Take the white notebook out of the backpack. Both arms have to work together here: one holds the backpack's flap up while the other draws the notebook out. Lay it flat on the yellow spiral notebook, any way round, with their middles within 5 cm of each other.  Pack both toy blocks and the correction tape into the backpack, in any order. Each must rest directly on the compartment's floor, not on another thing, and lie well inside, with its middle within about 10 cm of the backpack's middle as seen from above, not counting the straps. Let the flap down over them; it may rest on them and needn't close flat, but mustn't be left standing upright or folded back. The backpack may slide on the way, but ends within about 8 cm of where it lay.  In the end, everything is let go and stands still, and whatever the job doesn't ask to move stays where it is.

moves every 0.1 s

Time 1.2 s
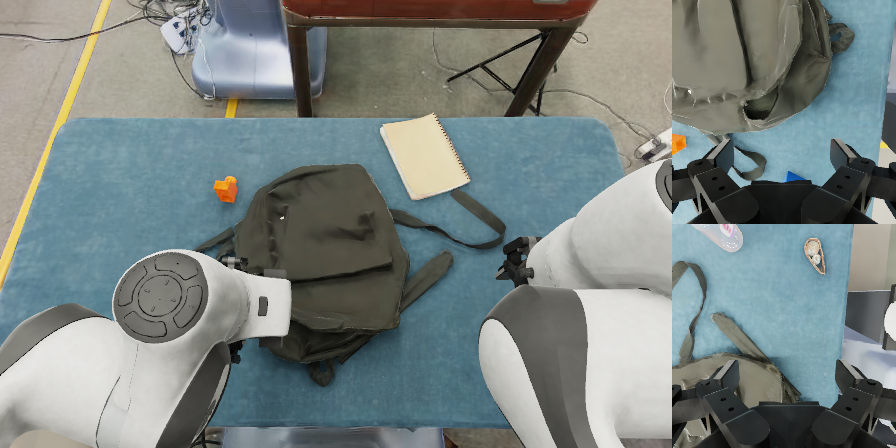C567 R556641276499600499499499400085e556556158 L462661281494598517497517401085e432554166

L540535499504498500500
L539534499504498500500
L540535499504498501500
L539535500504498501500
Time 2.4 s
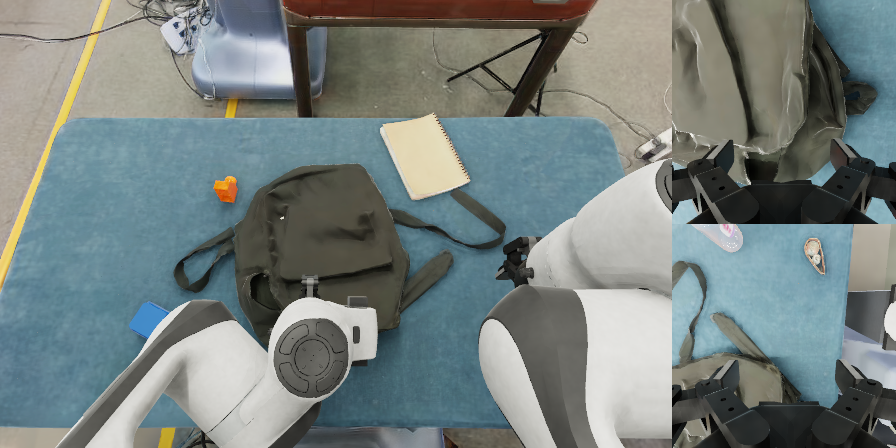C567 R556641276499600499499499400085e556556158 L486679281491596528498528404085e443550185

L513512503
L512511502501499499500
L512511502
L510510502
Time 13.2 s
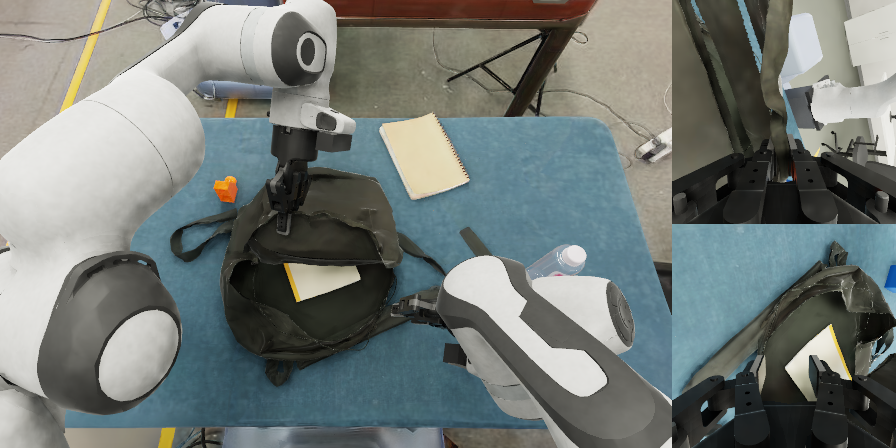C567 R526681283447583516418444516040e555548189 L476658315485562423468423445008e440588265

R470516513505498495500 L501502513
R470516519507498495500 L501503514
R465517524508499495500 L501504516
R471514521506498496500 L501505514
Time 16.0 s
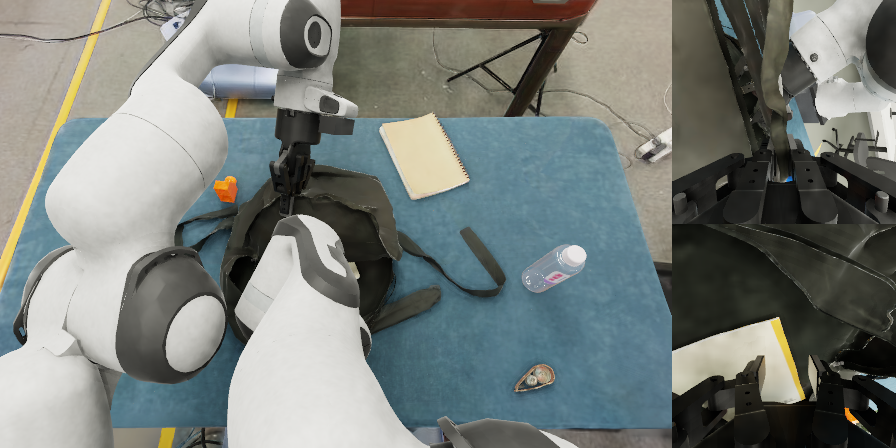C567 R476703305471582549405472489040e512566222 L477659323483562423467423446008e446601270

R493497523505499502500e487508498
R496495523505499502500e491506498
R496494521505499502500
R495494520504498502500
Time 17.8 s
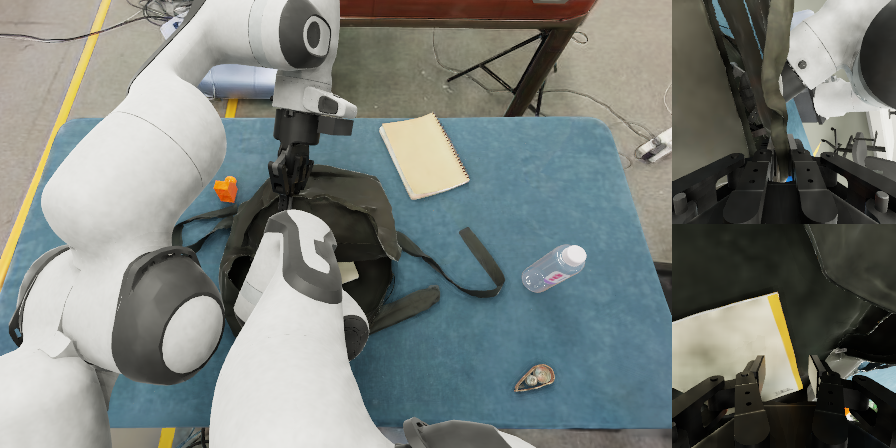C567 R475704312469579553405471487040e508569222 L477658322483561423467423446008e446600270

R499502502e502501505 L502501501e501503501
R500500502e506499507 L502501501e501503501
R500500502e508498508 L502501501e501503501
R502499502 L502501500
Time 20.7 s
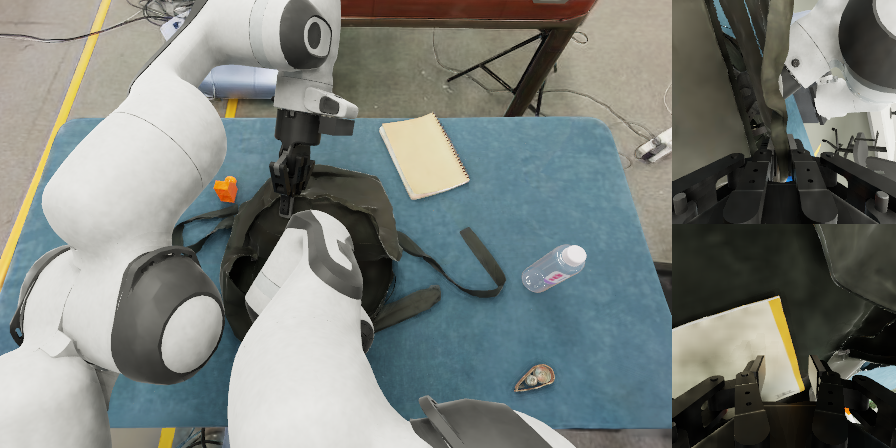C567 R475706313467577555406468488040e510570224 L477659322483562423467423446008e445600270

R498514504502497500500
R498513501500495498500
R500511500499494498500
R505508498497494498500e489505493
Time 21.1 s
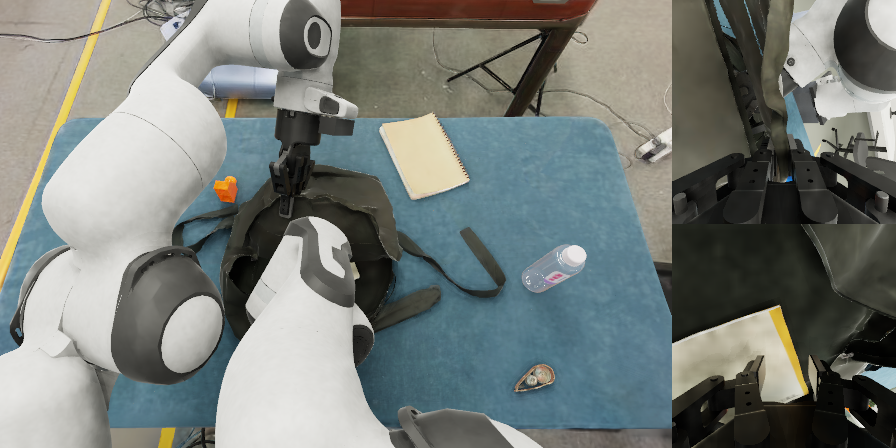C567 R475708312467576555406466491040e508571223 L477659322483562423467423446008e445600270

R509508493495493498500e493502493
R508508493496492498500
R509508490495492497500
R510508488495492497500
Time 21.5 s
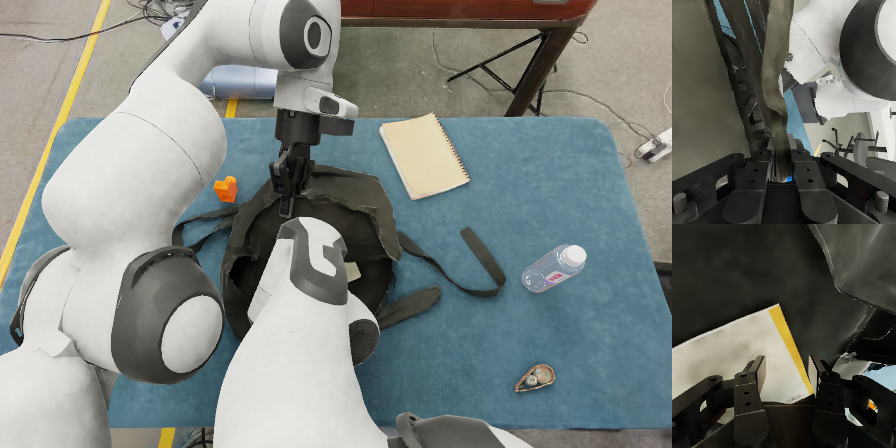C567 R477708311466578553407464493040e508570222 L477659322483562423467423446008e445600270

R511508486494492497500
R509508487495492497500
R509508487495492497500e501498498
R509508487495492497500e501498498
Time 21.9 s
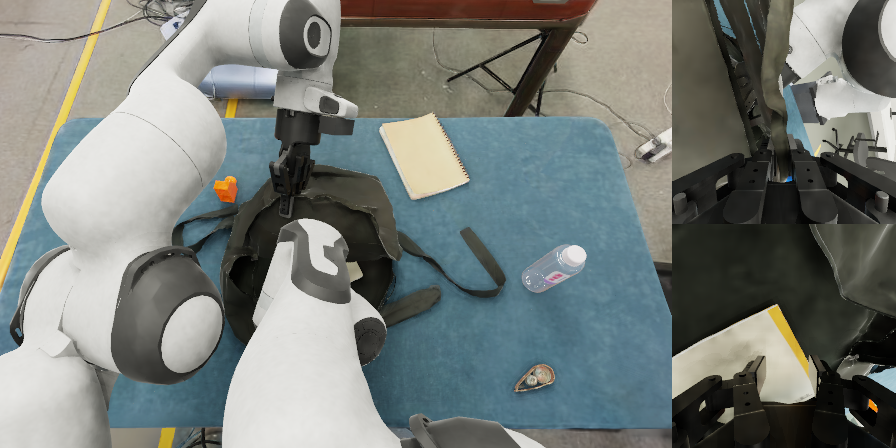C567 R479708309466579550407463495040e509569222 L477658323483562423467423445008e445600270

R509508487495491497500
R509508486494491497500
R507508488495491497500
R505508491496492497500
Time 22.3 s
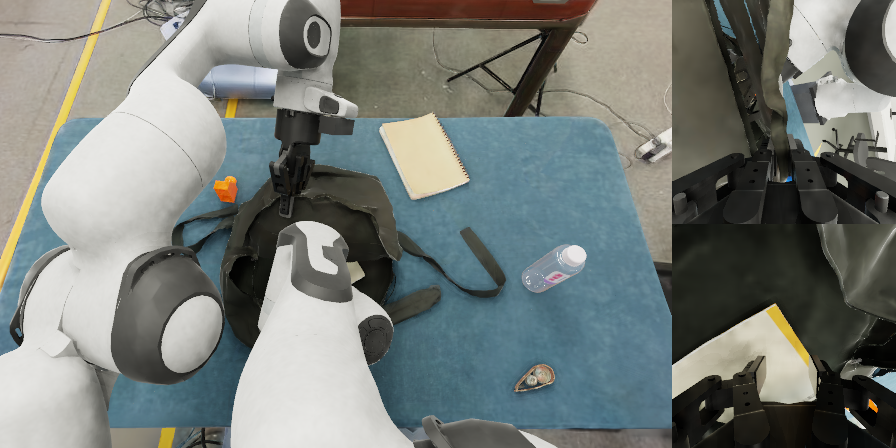C567 R481708307465581547407463495040e510568222 L477658323483562423467423445008e445600270

R504508493497492496500
R503508494498492496500
R503508495498492496500
R503508495498492496500
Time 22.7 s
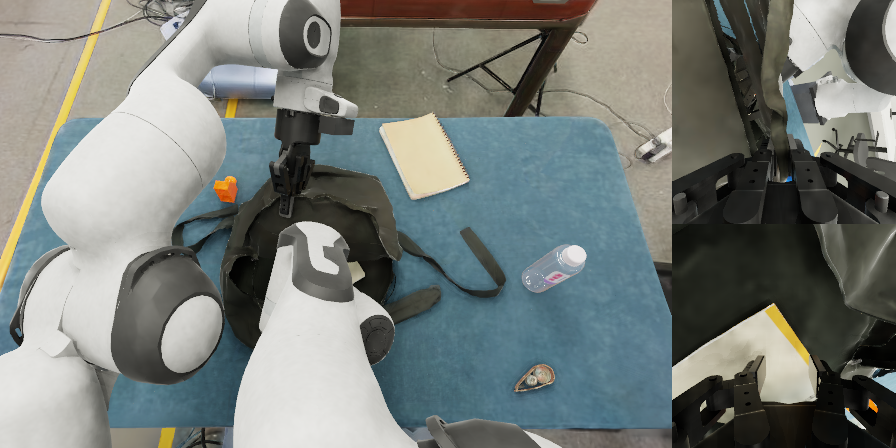C567 R481708307465581547407463496040e511568222 L477658323483562423467423445008e445600270

R503508495498492496500
R502507496499492496500
R501506497499493497500
R500505499500494497500
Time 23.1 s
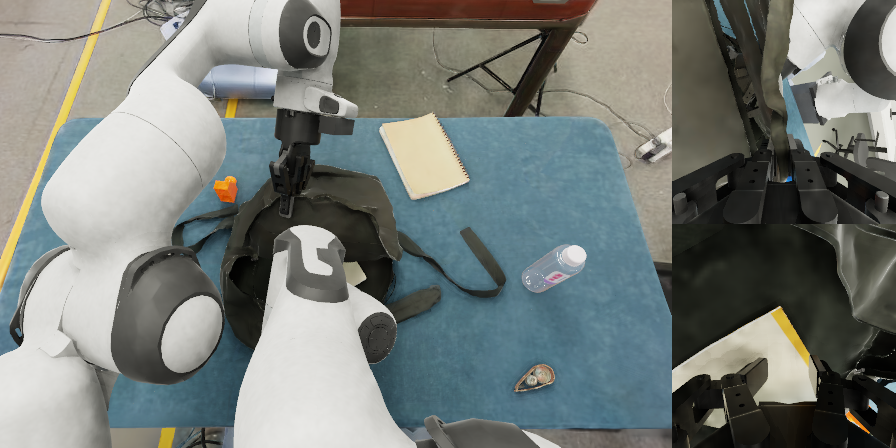C567 R482709305465583544407465493040e511568222 L477658323483562423467423445008e445600270

R499503502501495498500
R498501505501497499500
R498500505
R499499505
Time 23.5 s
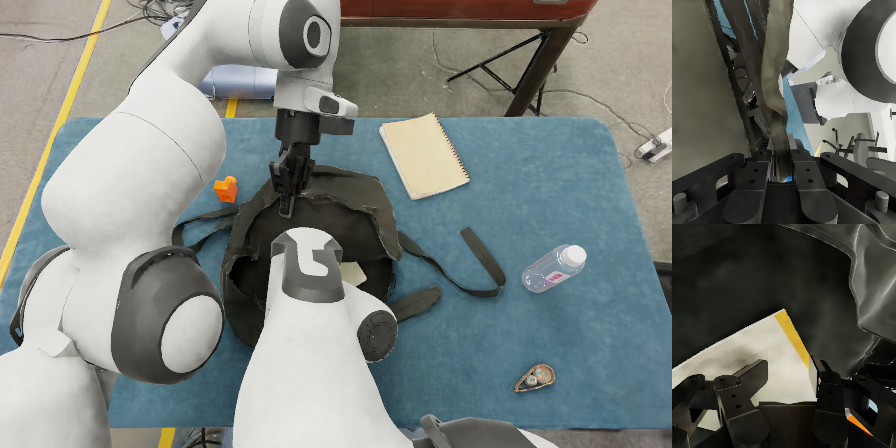C567 R482710304465583542407466490040e510568222 L477658323483562423467423445008e445600270

R499498505
R499498505
R499498505
R499498505
R499498505
R502498500499500501500
R506498494497500501500
R509499489496500501500
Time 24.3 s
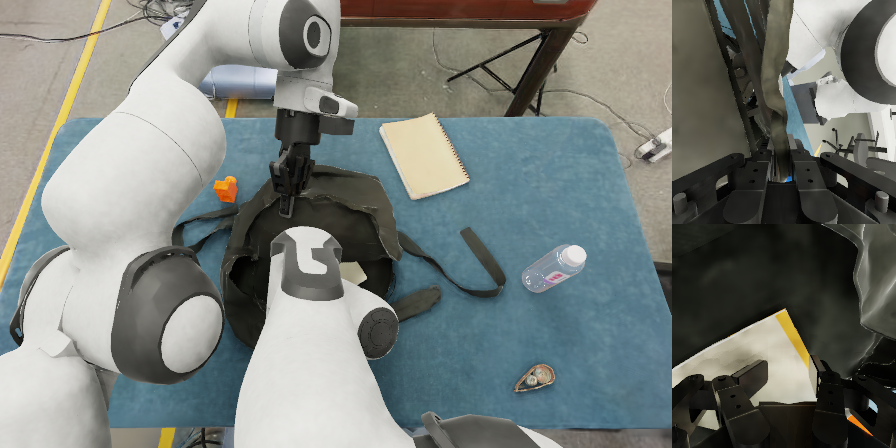C567 R482710305464584542407466489040e511568222 L477658323483562423467423446008e445600270

R512498483495501501500
R514497478496501501500
R516496473496500501500
R512495475
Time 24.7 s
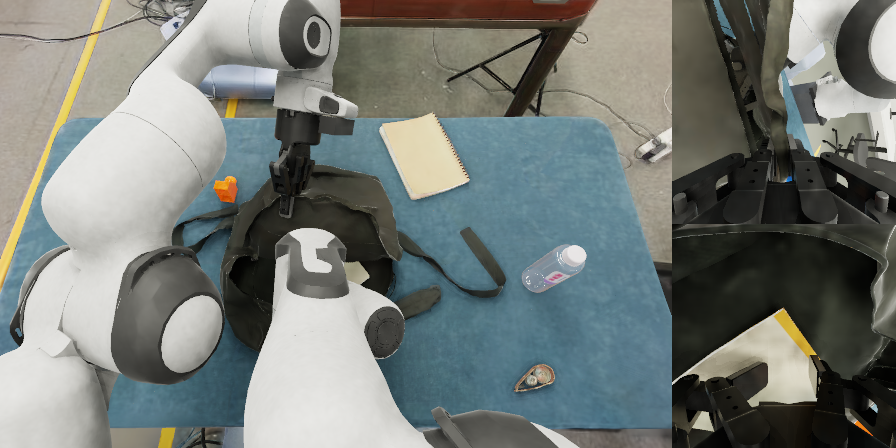C567 R485711303465585540406466491040e512567223 L477658322483561423467423446008e445600270

R511494475
R510494477
R510494477
R509494480
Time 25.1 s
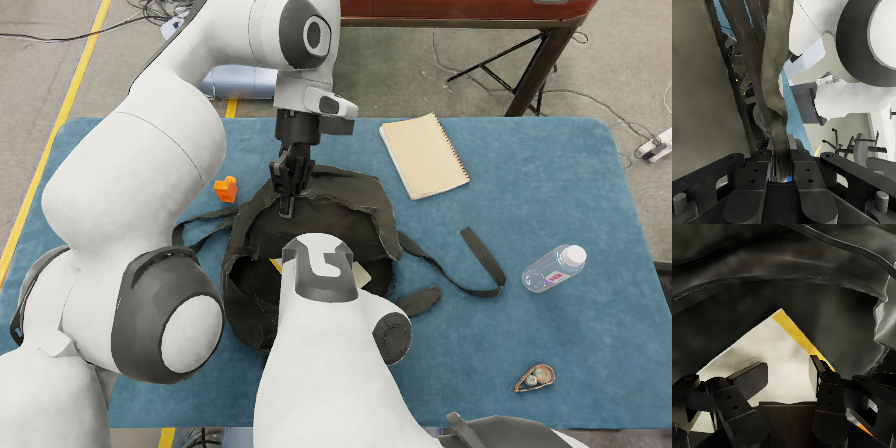C567 R487711300465585539406465492040e514566222 L477658322483561423467423446008e445600270

R509494480
R509494481
R509494480
R509494480
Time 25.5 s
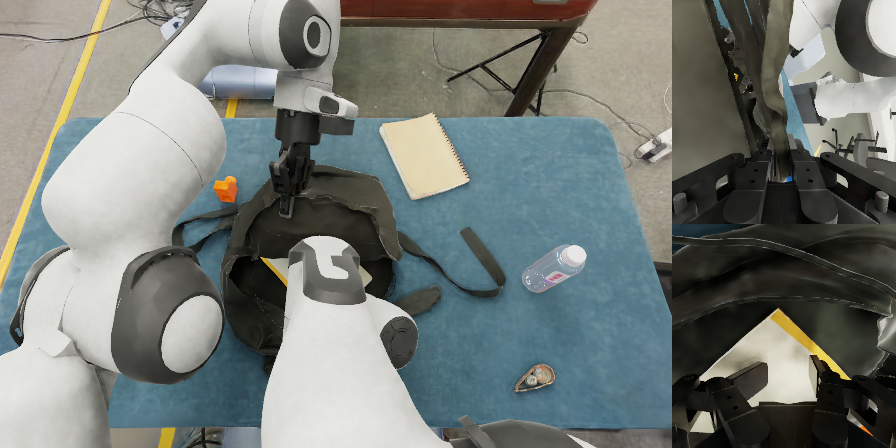C567 R489711298465586538407465492040e515565222 L477658322483561423467423446008e445600270

R508494481
R506493483
R504493485
R502494486
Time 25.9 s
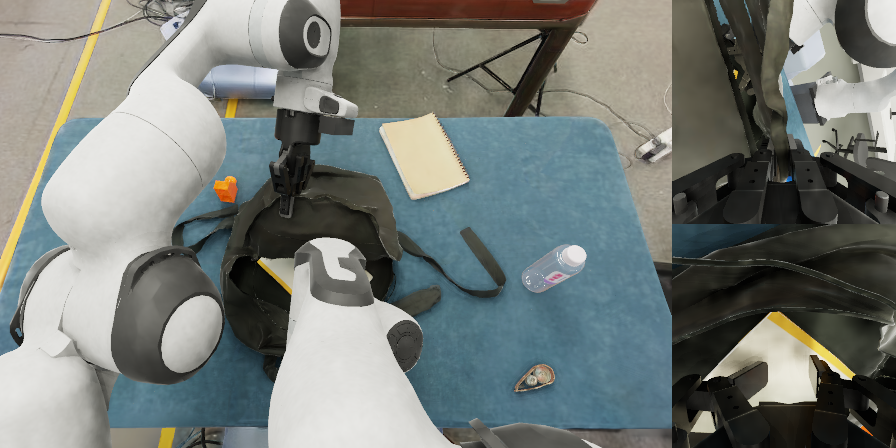C567 R490711297465586538407465492040e516564221 L477658322483561423467423446008e445600270

R502494487
R502495487
R502495488
R501496491
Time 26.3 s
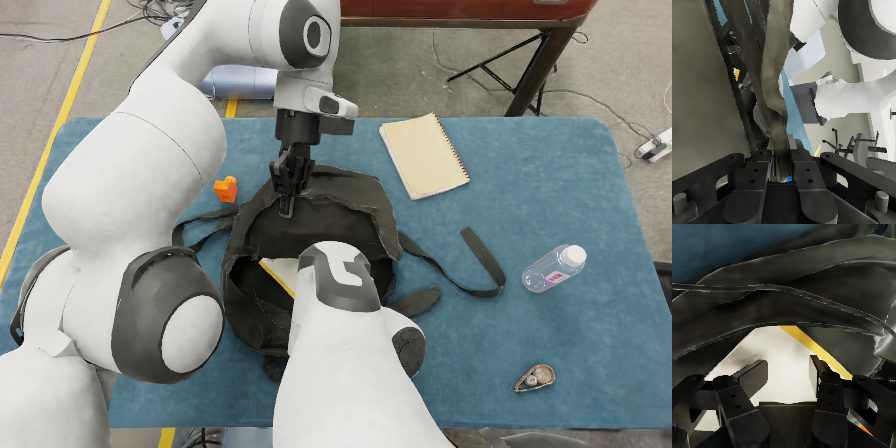C567 R491710294464585538407465491040e517563220 L477658322483561423467423446008e445600270

R500497495
hold
hold
R499502502
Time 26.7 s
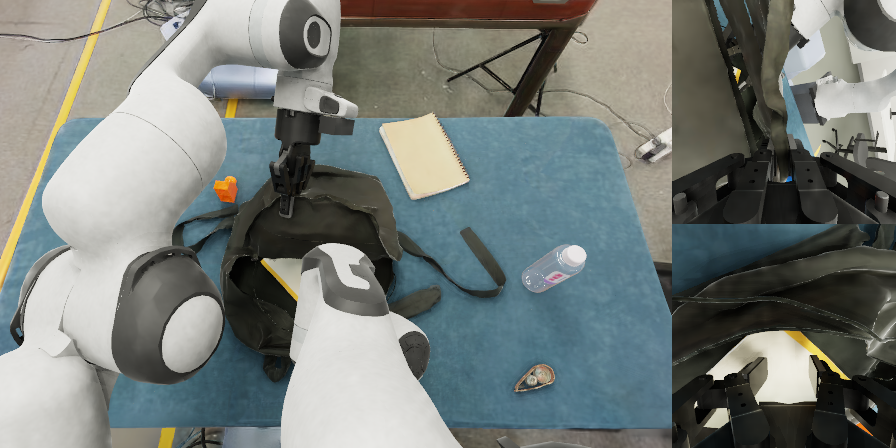C567 R491709293464585538407464491040e518562219 L477658322483561423467423446008e446600270

R499503502
R499503502
R499503502
R499503502
R499503502
R499503502
R499502502
R500502502
R500502502
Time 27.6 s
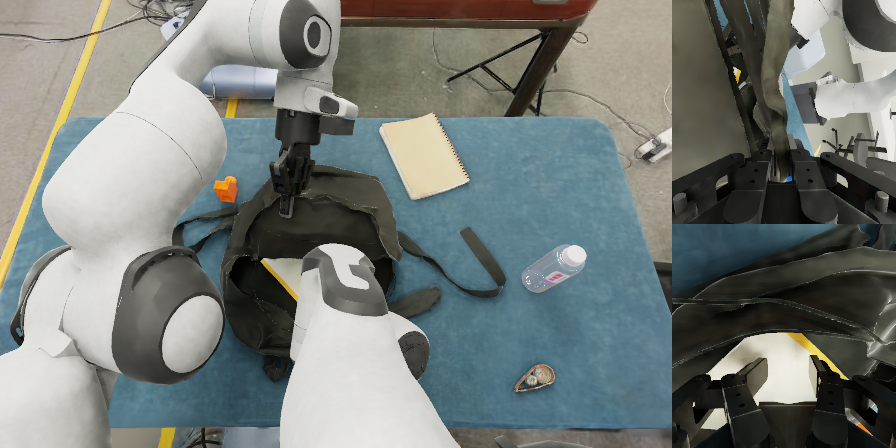C567 R491709293463585538407464491040e518562219 L477658322483561423467423446008e446600270

R500501502
R500501502
hold
hold
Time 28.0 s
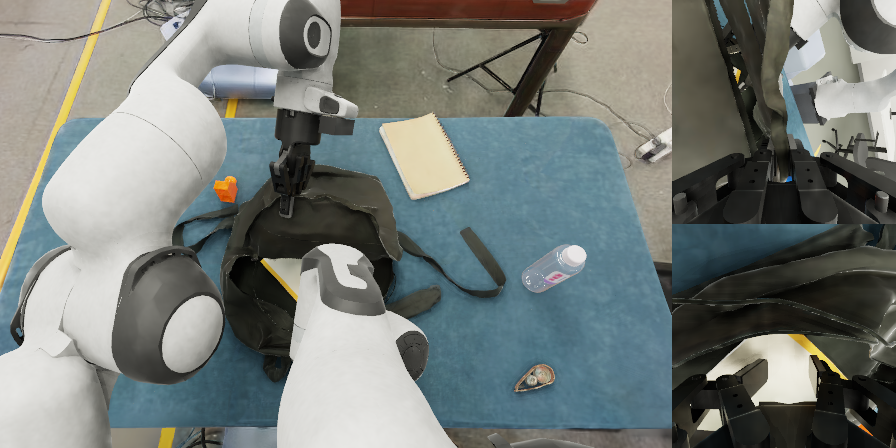C567 R491710293464585538407464491040e518563220 L477658322483561423467423446008e446600270

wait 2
R500498501
R500489501
R501480502
R509481509
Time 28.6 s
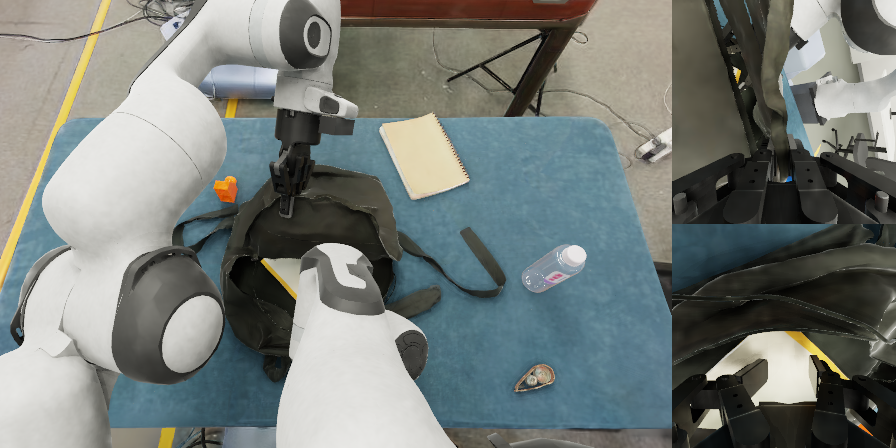C567 R491709294464585538407465491040e518562220 L477658322483561423467423446008e446600270

R518482515
R522487517
R524492518
R518498512
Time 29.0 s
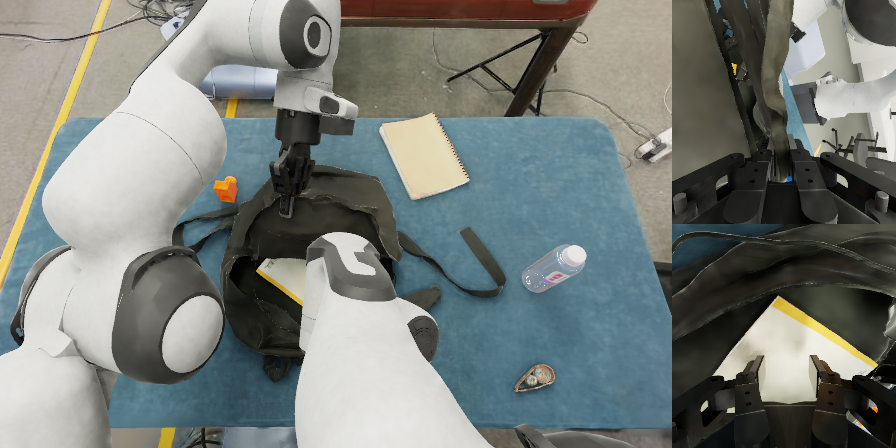C567 R496708298465585538407465492040e520562221 L477658322483561423467423446008e446600270

R509502506
R503505503
R501507501
R501506505502499501500
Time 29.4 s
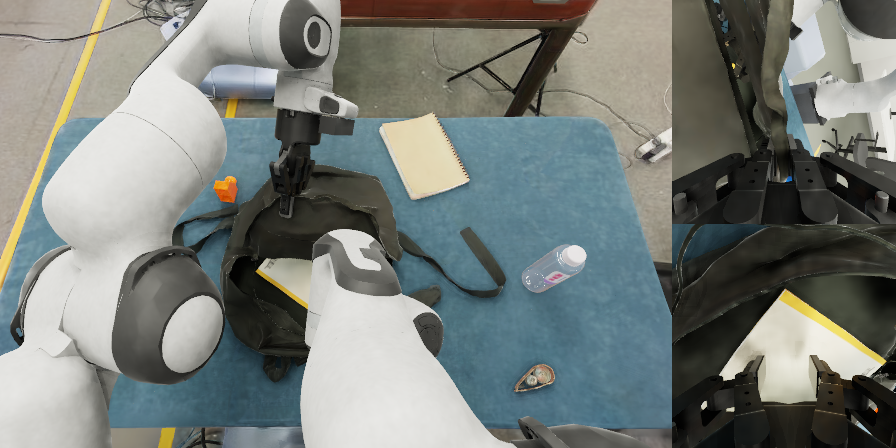C567 R497708299465585538407465492040e520562222 L477658322483561423467423446008e446600270

R500506508504499500500
R499506514507499500500
R498505520509499499500
R497503524510498499500
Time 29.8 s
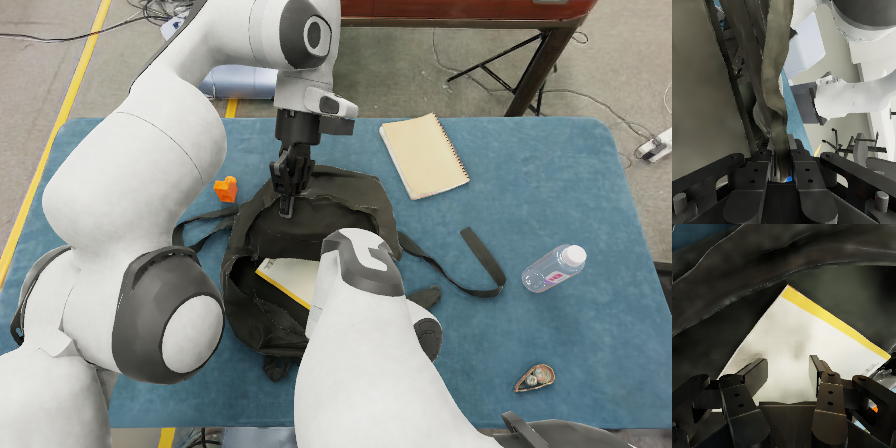C567 R497710302465583543407465491040e518564223 L477658322483561423467423446008e446600270

R497501526511498498500
R498500520509498499500
R499499518508499499500
R499499516508499499500
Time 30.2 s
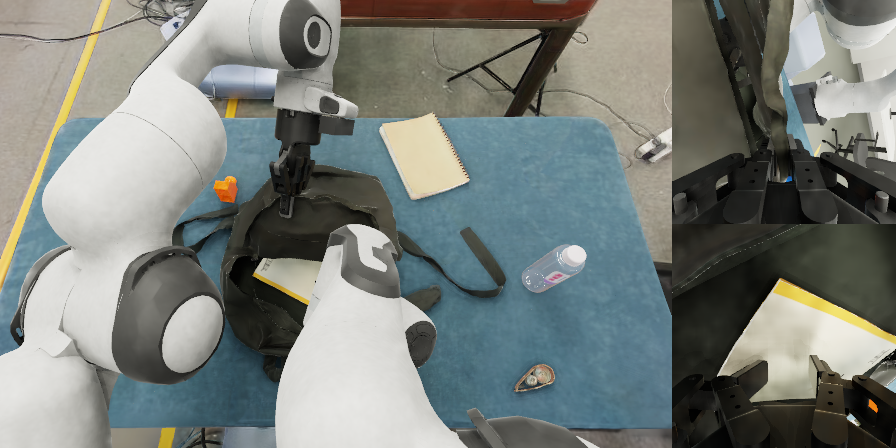C567 R496710307465580549406466488040e514566223 L477658322483561423467423446008e446600270

R499498516508499499500
R499498512506498499500
R499498511505498499500
R499498512505499499500e485508493
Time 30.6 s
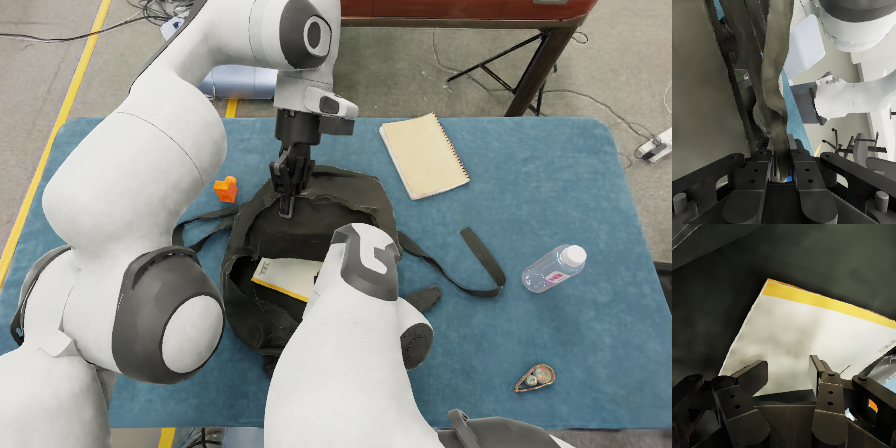C567 R495710310466577553406468486040e511568223 L477658322483561423467423446008e446600270

R499498513506499499500e483509491
R499498512506499499500
R499500509505499499500
R500500506504499500500
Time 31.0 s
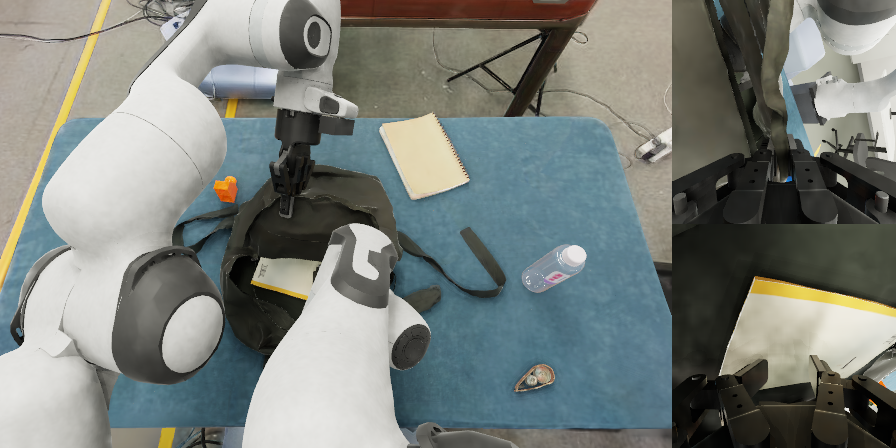C567 R495710313466575556406469485040e508570221 L477658322483561423467423446008e446600270

R500500505
R501499503e494503496
R501498503
R501498502
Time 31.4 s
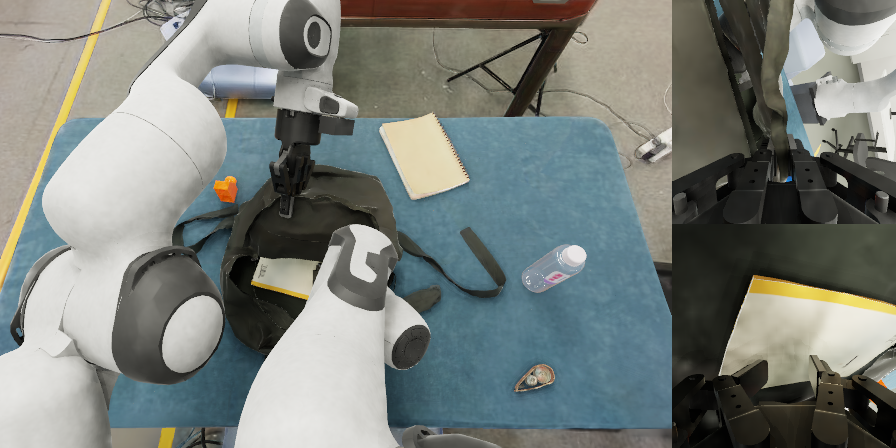C567 R495710314466574558406469484040e506571221 L477658322483561423467423446008e446600270

hold
hold
hold
R501500498
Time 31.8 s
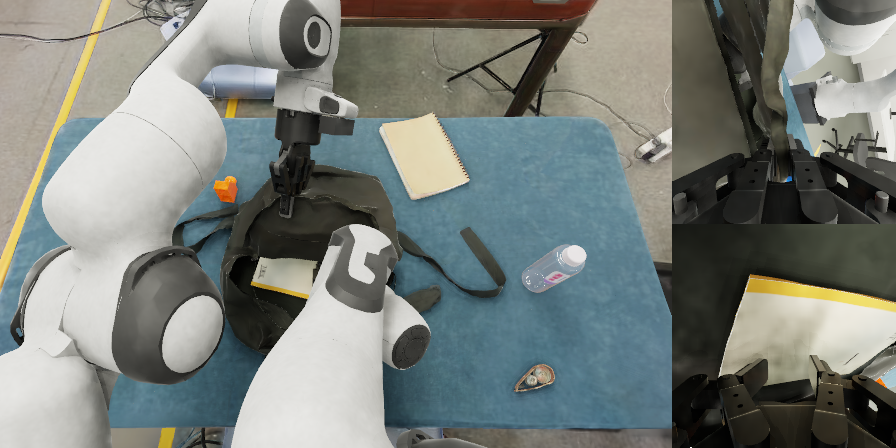C567 R495709315465574558406469483040e506571220 L477658322483561423467423446008e446600270

R501500497
R501500497
R501500497
R501500497
R501494498499500500510
R501487498499500500510
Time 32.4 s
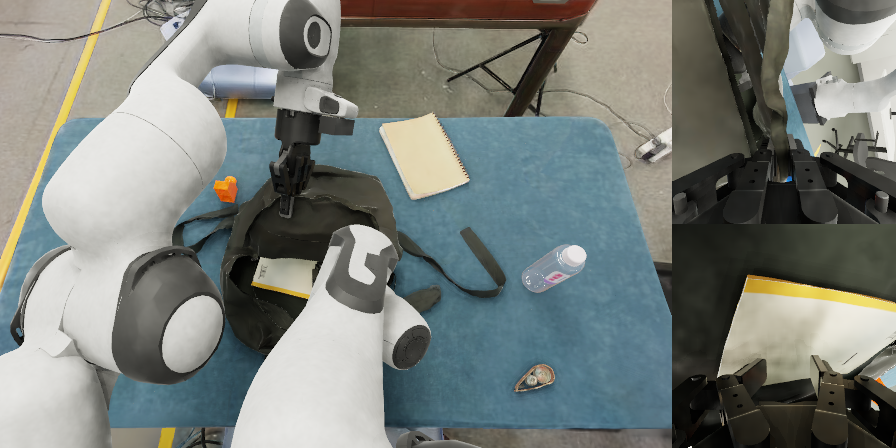C567 R495709315465573558406469483046e506571220 L477658322483561423467423446008e446600270

R502482497498501500508
R502477496
R503478490492504500500e521481492
R503481484488506501500e526479495
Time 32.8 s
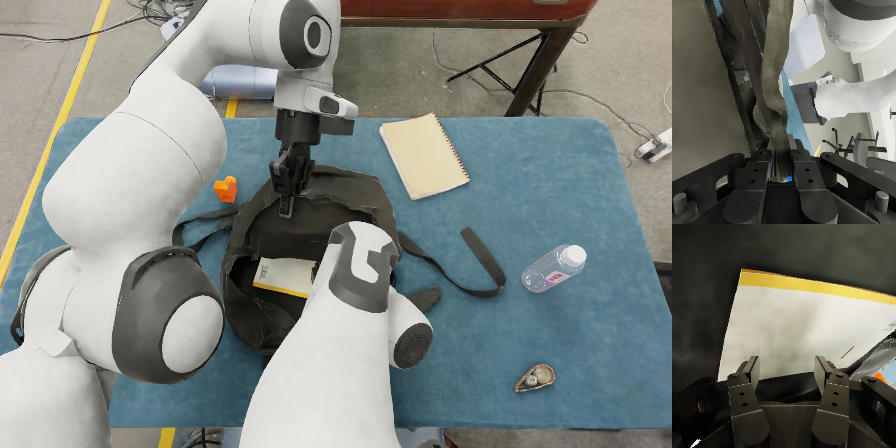C567 R496706314466575557406468486050e508569219 L477658322483561423467423446008e446600270

R502485478483509502500
R502488475480510503500
R502490475479511503500 L498500494
R505488478479512504500 L497499488
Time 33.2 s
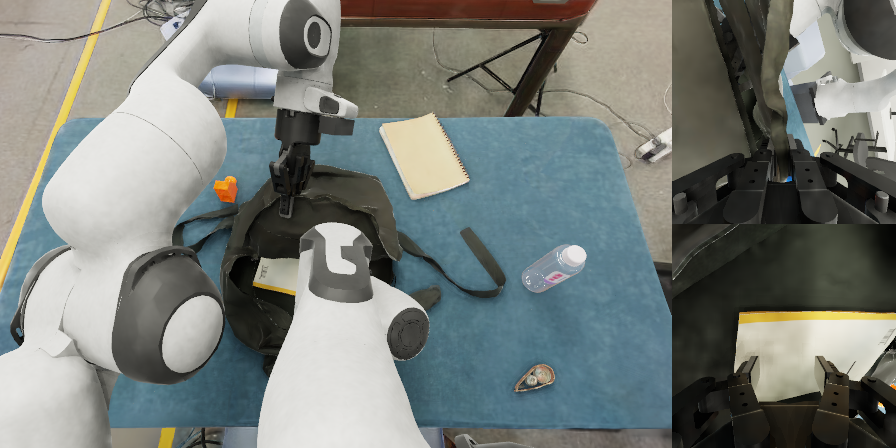C567 R496707306470585543406466503050e514565220 L477659322483561423467423446008e445600270

R506486480480513504500 L496499482
R507484481481513504500 L495499477
R505483488488509502500 L496497479
R505483488490509502500 L496497477
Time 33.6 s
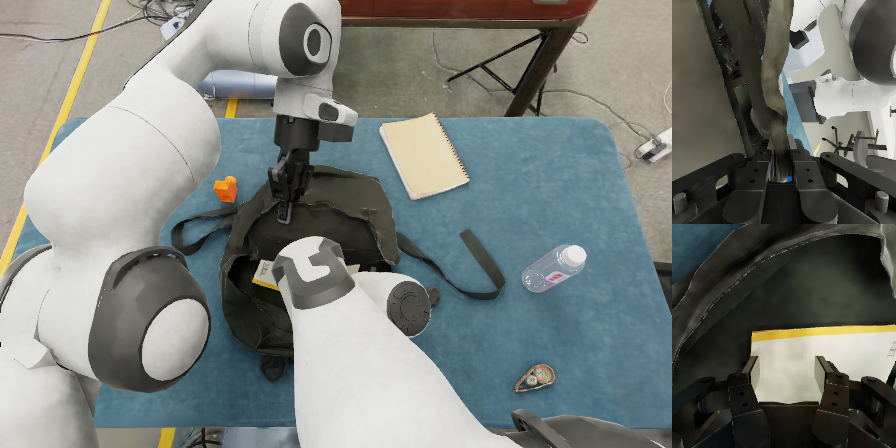C567 R498708299472592528408466520050e521562223 L476659320482562423466423446008e443595268

R505483490491508501500 L496498477
R504484491491508501500 L497500477
R502483496495505501500 L498500480
R500483498496504503500 L498500481
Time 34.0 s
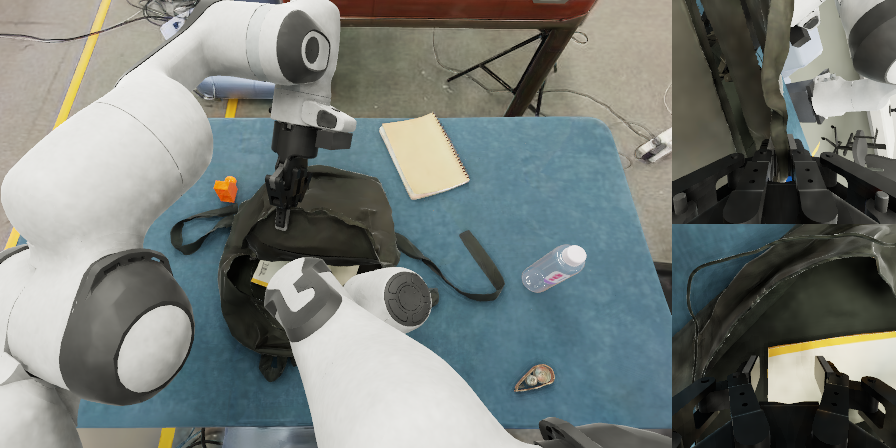C567 R499708295475595519410470531050e524560222 L475659317481561423466423446008e441590266

R499483499495504503500 L499500482
R499483499494504504500 L499501482
R500483499494505504500 L499501481
R500483500495504504500 L499500481
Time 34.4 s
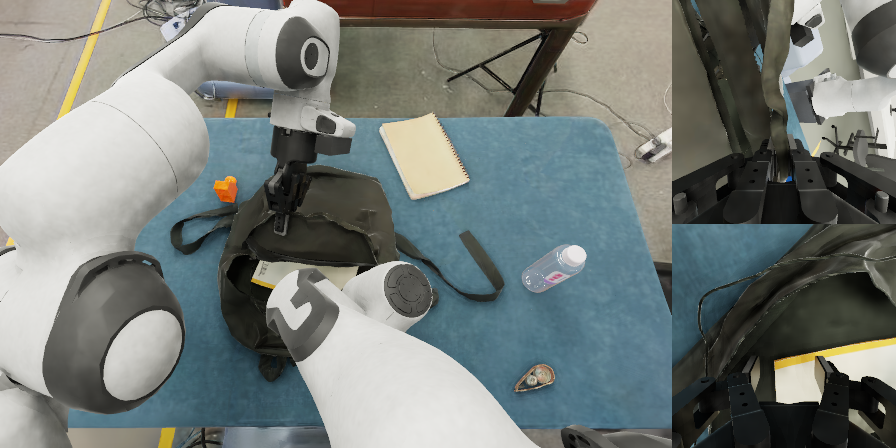C567 R499708291475596512412472538050e526559221 L475660315481562424466423446008e440588265

R501483504498503503500 L499499482
R501483507 L499499484
R501483509 L499499485
R501484510503500502500 L499499485
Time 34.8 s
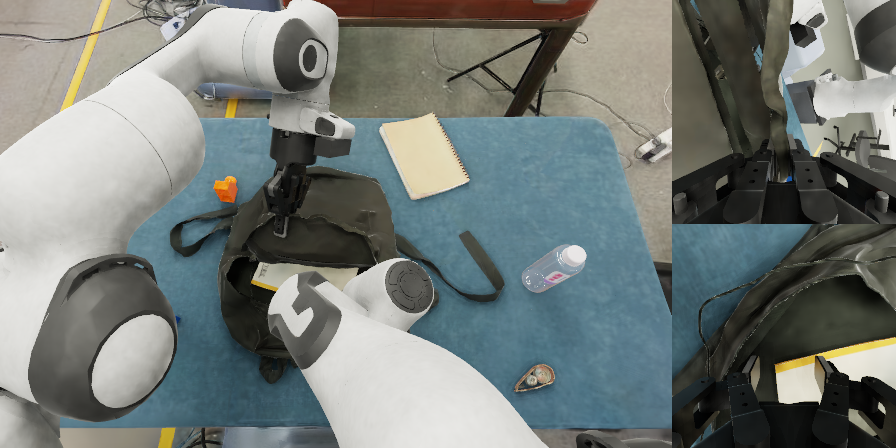C567 R499708290474596510413472541050e528558220 L475659314482563424466424445008e440586264

R501484511503500502500 L499500486
R501486510503500502500 L500501487
R501488509 L500503489
R501491509 L500506491
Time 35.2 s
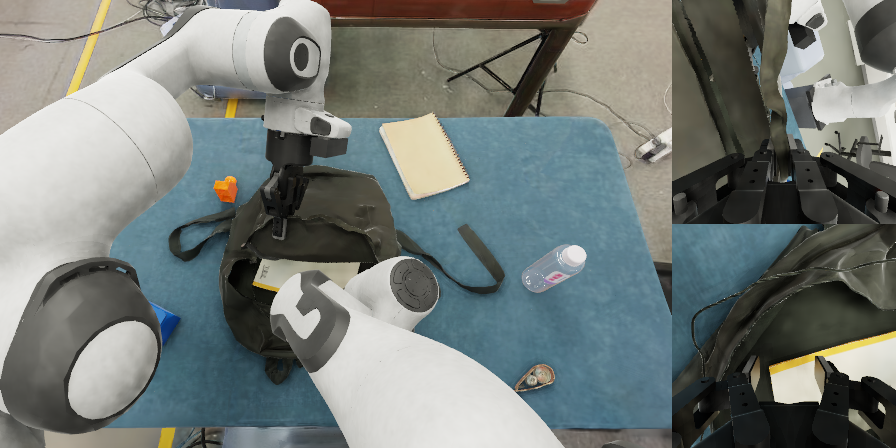C567 R500705290473596511413471540050e530557219 L475658312485563424467424444008e438583262

R501494508 L501507493498501502492
R500496508 L501506496
R499497507 L501506497
R498498506 L501506498
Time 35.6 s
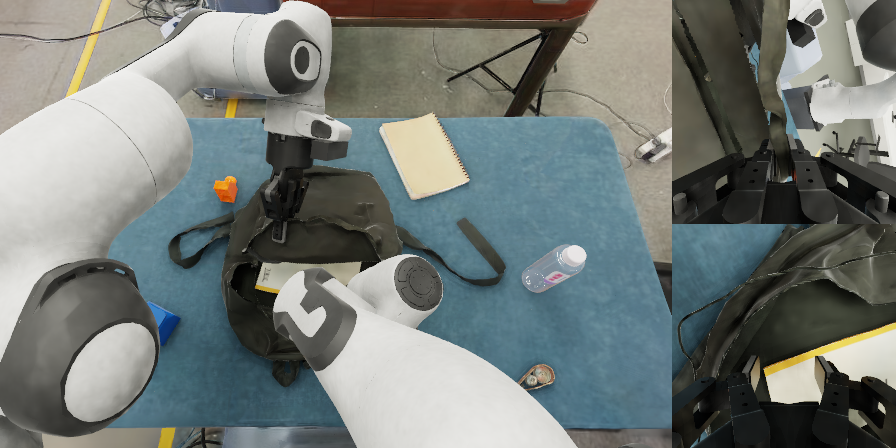C567 R500704291472595511414470541050e531556219 L475658311485562423467424445008e438582262

R498498505 L501506499
R498499505 L501506499
R498500504 L501506499
R498500503 L501506499
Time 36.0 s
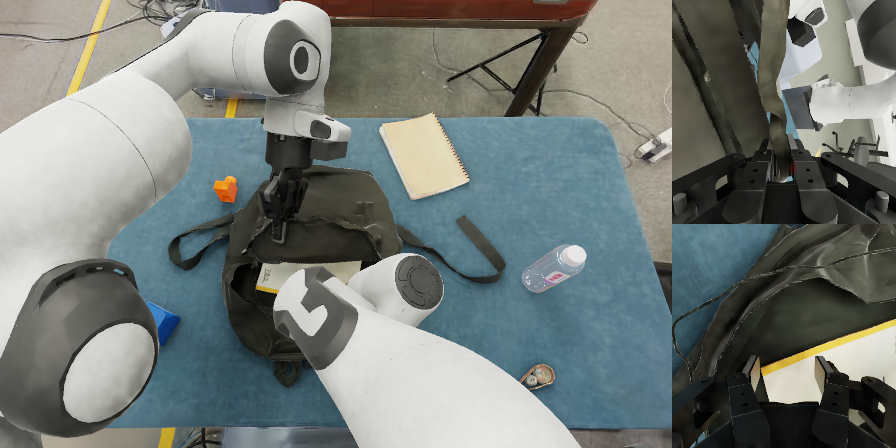C567 R500704292472595512414470541050e531556219 L475658311485562423467424445008e438582262

R498501503 L502507499
R499501502 L502507499
R499501501 L502507499
R499502501 L503506499
